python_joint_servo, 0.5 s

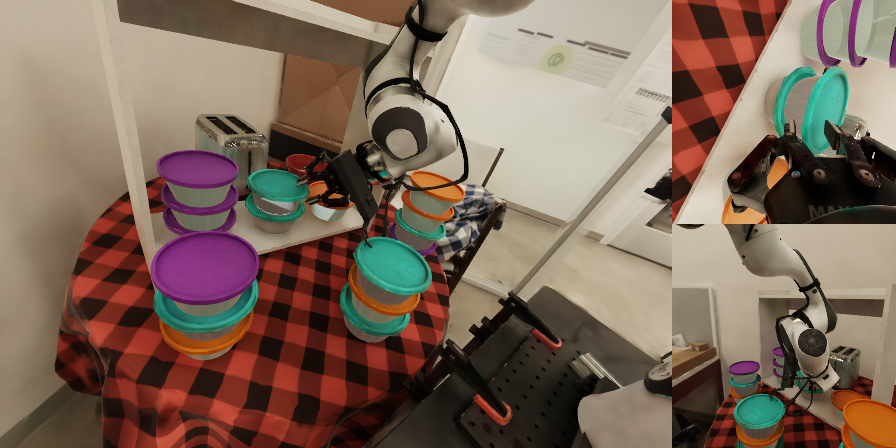R joints 16 40 -16 -117 123 143 -54, 649 45 162, 61 42 -67, 54 39 74, 44. Camera 178 415 494, 57 -61 -56, -59 -77 24
arm.servo_j([0.272, 0.694, -0.287, -2.038, 2.150, 2.500, -0.946])
arm.gripper.move(0.044)

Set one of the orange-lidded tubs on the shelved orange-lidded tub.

arm.servo_j([0.244, 0.423, -0.385, -2.349, 2.100, 2.460, -1.007])
